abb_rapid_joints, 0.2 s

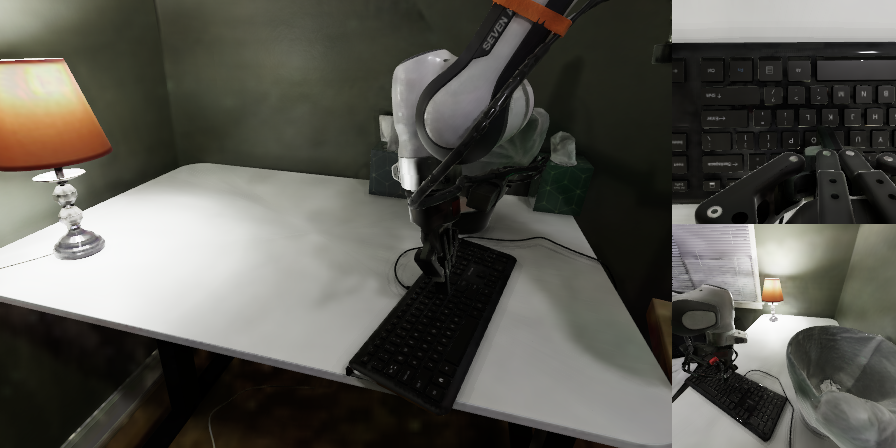R joints -8 16 0 -139 1 142 -5, 425 -58 55, -22 4 -97, 8 100 2, 0. Camera 321 500 420, 42 -80 -43, -88 -47 1
MoveAbsJ [-7.8,15.7,-0.4,-139.0,0.6,142.5,-4.6], vmax, fine, tool0;
g_MoveTo 0.0;

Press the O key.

MoveAbsJ [-7.1,15.8,-0.9,-139.8,-1.3,144.6,-3.6], vmax, fine, tool0;
